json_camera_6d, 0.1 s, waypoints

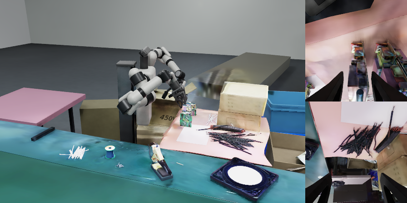R 198 -13 1709, 57 79 23, 15 -37 92, 66. L 237 37 2173, 17 96 22, 61 -28 74, 37. Base. Camera 863, 0 -94 -34
{"right": {"position": [0.198, -0.013, 1.709], "rotation": [-0.809, 0.486, 0.330, 0.149, -0.374, 0.915], "gripper": 0.066}, "left": {"position": [0.237, 0.037, 2.173], "rotation": [-0.775, -0.007, 0.632, 0.609, -0.277, 0.743], "gripper": 0.037}, "base": [0.000, 0.000, 0.000]}

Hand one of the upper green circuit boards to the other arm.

{"right": {"position": [0.198, -0.013, 1.709], "rotation": [-0.809, 0.486, 0.331, 0.150, -0.374, 0.915], "gripper": 0.068}, "left": {"position": [0.241, 0.036, 2.169], "rotation": [-0.775, -0.007, 0.632, 0.609, -0.277, 0.743], "gripper": 0.036}, "base": [0.000, 0.000, 0.000]}
